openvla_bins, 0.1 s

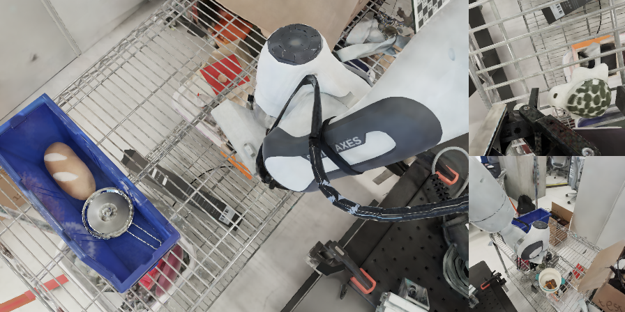R 75 -22 800, 0 35 94, -54 -79 29, 81. Camera 748, 0 -35 -94

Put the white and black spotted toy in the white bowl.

128 128 128 128 127 128 120
